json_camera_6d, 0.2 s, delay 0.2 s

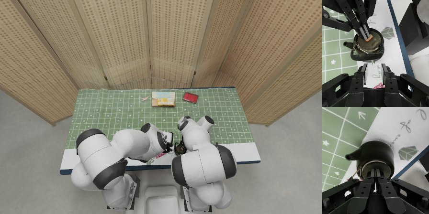R 165 287 1187, -37 65 66, 51 74 -43, 2. L 69 285 1159, 47 51 72, -15 85 -50, 25. Camera 1261, 0 -49 -87
{"right": {"position": [0.165, 0.287, 1.187], "rotation": [0.773, -0.179, 0.609, 0.514, 0.740, -0.434], "gripper": 0.002}, "left": {"position": [0.069, 0.285, 1.159], "rotation": [0.868, -0.130, -0.480, -0.150, 0.851, -0.503], "gripper": 0.025}}

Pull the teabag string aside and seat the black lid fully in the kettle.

{"right": {"position": [0.168, 0.292, 1.193], "rotation": [0.762, -0.220, 0.609, 0.548, 0.721, -0.425], "gripper": 0.000}, "left": {"position": [0.077, 0.294, 1.182], "rotation": [0.878, -0.142, -0.456, -0.116, 0.862, -0.493], "gripper": 0.027}}
